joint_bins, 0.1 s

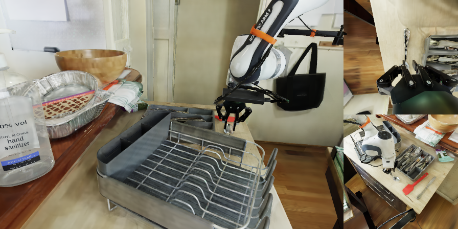R joints 0 20 -19 -140 19 160 41, 457 -180 52, 3 0 -100, 97 24 3, 28. Camera 381 608 451, 35 -84 -43, -92 -40 3

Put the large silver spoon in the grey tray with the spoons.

128 128 128 128 128 128 129 83
